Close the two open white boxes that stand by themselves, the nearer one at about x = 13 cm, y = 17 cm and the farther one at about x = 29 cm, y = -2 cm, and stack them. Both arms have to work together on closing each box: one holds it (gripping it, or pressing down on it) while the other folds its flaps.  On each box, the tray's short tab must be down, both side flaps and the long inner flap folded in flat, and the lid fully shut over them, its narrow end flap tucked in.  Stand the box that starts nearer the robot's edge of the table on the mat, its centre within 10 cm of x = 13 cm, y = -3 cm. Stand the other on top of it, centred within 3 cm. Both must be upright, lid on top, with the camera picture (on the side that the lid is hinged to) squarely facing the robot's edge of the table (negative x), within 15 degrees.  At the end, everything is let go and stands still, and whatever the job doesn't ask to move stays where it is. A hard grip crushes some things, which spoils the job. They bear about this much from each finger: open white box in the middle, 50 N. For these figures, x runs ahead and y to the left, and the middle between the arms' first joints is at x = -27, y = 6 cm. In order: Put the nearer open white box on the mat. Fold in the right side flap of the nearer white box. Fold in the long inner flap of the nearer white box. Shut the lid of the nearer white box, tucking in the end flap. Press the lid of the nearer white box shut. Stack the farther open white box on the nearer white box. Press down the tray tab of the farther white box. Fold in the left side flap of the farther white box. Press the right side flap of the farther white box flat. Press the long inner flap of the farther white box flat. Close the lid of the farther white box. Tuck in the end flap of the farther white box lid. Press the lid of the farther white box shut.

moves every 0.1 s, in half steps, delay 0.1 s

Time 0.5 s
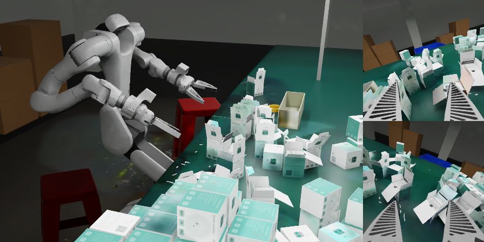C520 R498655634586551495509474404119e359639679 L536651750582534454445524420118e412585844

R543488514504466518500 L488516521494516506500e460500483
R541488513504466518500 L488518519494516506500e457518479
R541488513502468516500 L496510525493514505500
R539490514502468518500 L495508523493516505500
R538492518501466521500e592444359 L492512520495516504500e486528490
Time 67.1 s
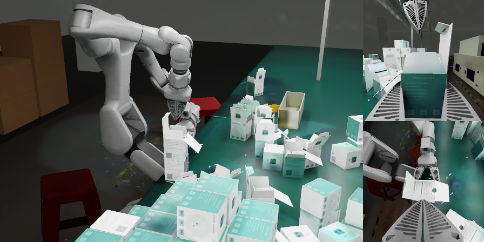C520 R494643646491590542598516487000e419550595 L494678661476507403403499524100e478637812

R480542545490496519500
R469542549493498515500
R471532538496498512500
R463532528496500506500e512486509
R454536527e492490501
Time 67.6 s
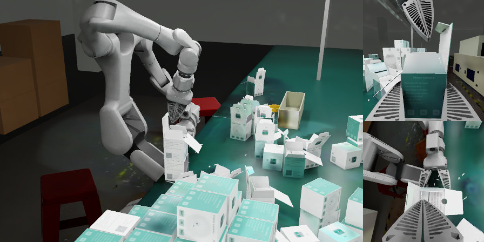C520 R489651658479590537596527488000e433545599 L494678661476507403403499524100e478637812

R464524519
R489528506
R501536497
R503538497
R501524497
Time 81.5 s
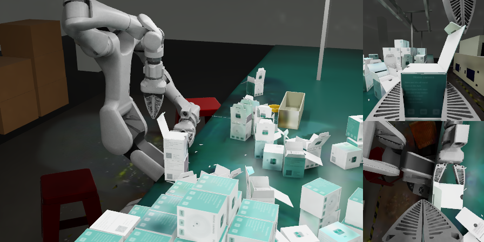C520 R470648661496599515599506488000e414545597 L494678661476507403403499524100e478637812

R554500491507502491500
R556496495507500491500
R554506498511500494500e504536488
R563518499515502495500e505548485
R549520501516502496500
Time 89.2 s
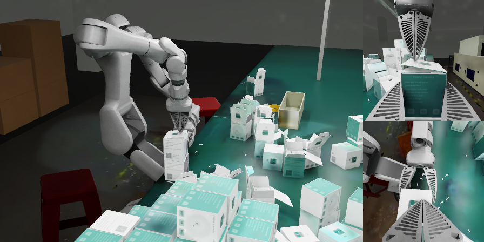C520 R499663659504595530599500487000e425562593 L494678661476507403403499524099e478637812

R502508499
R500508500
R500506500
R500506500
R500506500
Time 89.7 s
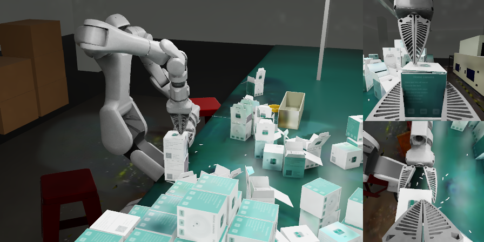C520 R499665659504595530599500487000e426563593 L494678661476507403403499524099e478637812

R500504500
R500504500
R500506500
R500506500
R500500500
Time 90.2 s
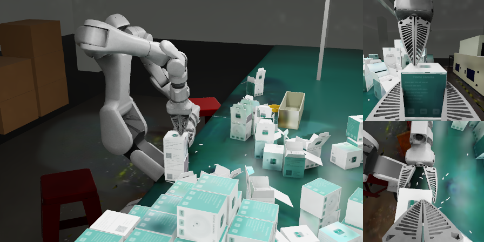C520 R499666659504595531599500487000e426563593 L494678661476507403403499524099e478637812

hold
R500498500
R499496498
R499494498
R500496500
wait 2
R502478493500500500507
R502460489500500500507
R507452483501500497517 L500500500500500500521
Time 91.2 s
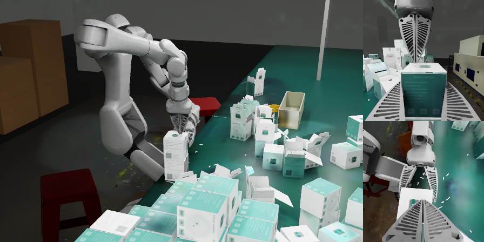C520 R498663658503595531599501487001e425563593 L494678661476507403403499524099e478637813

R508452482501500497515 L500500500500500500521
R507454478503502497539 L505482526500500500513
R508456474506500498533 L511466549
R508456474506500498540 L511464562
R507458472506500498538 L510466562
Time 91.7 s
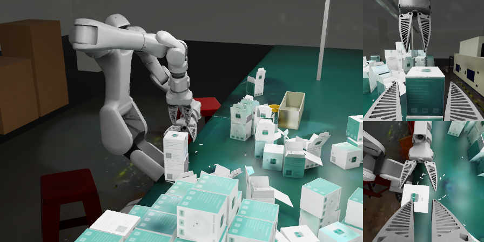C520 R499652653504594533599500487050e419562593 L496673667477507403403500523118e478633817

R505458473506500498540 L510466564
R506460470506502498540e477488502 L508464565
R504476482504502499533e486486503 L501480538
R509480495501500496518 L494498513
R501492504502500499507 L496498501
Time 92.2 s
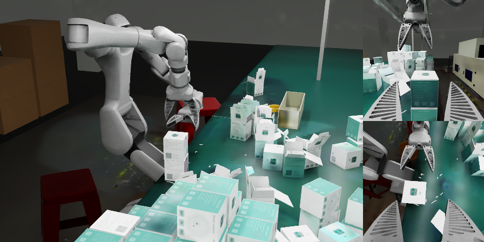C520 R500645647505593536599500486116e415562593 L499666679477508403403499523118e478623826

R499498504
hold
R497500503
hold
hold
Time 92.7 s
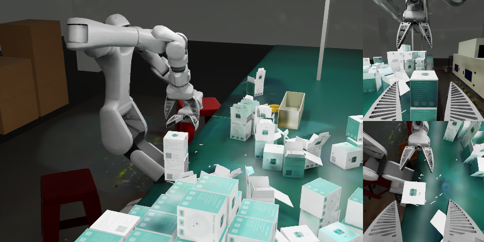C520 R500644647506593537599499486118e415561593 L498666679477508403403499523118e478623826

hold
hold
hold
hold
hold
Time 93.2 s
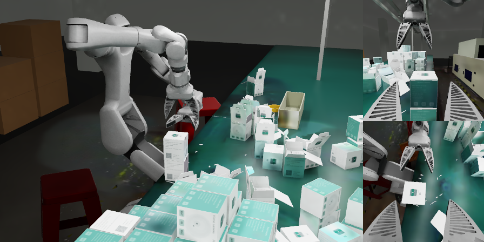C520 R500644647505593537599500486119e415561593 L498666679476508403403499524118e478623826

hold
hold
hold
hold
hold
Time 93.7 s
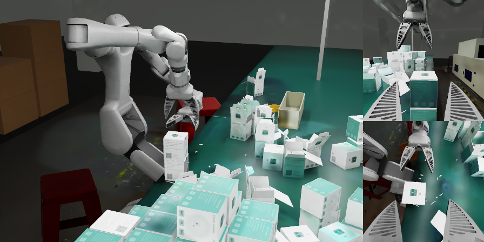C520 R500644647505593537599500486119e415562593 L498666679476508403403499524118e478623826

done
